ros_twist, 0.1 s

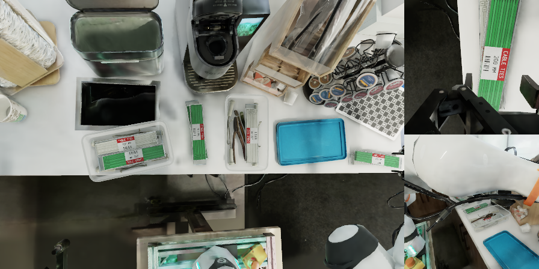R 384 -663 99, -1 -1 -100, 99 -11 -1, 62. Camera 447 205 891, 6 -16 -98, -2 -99 16

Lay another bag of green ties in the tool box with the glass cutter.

twist: {linear: {x: -0.009, y: -0.027, z: -0.011}, angular: {x: -0.03, y: 0.01, z: -0.06}}
gripper: {position: 0.063}
